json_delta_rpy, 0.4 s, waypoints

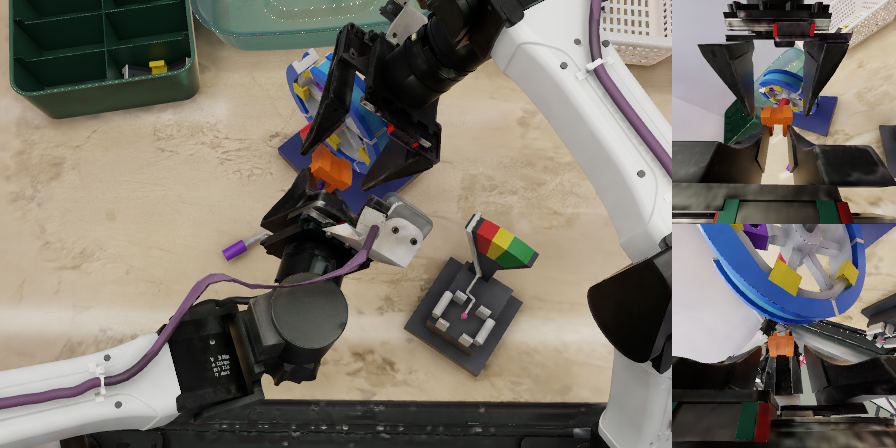R 281 2 241, -16 61 -78, -26 -79 -56, 70. L 260 24 221, 96 -23 -15, -27 -78 -57, 26. Camera -2 -2 848, 33 1 -94, 1 -100 -1

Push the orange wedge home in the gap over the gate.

{"right": {"grip": 0.35}, "left": {"position": {"x": 0.0, "y": -0.1, "z": 0.1}, "grip": 0.14}}
